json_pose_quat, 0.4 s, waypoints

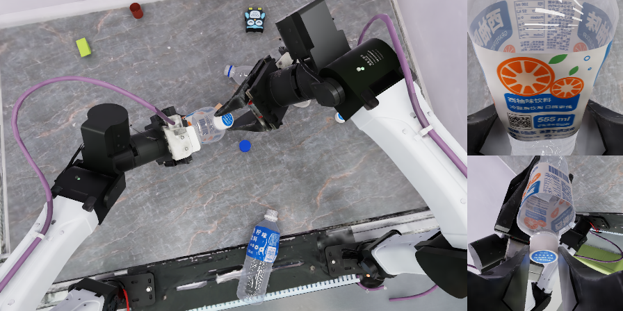R 310 -18 252, 13 67 -73, -64 -50 -58, 29. L 325 66 145, 33 -81 -48, -93 -19 -32, 53. Camera 145 -5 753, 19 -2 -98, -14 -99 0
{"right": {"position": [0.310, -0.018, 0.252], "rotation": [0.364, -0.864, 0.341, 0.067], "gripper": 0.029}, "left": {"position": [0.325, 0.066, 0.145], "rotation": [0.202, 0.614, -0.602, 0.468], "gripper": 0.053}}

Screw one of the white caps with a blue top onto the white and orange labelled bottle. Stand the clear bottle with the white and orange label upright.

{"right": {"position": [0.309, -0.019, 0.254], "rotation": [0.362, -0.849, 0.374, 0.087], "gripper": 0.000}, "left": {"position": [0.327, 0.066, 0.148], "rotation": [0.193, 0.611, -0.603, 0.476], "gripper": 0.013}}
